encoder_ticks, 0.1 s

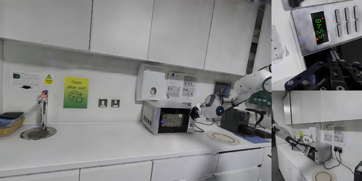R joints 0 1 -9 -125 -153 165 78, 659 -101 200, 89 -27 -36, -29 27 -92, 0. Camera -113 967 491, 86 -51 -10, -50 -86 11
2048,2055,1944,630,303,3920,2936,0

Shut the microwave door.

2057,1994,1952,552,339,3883,2899,0
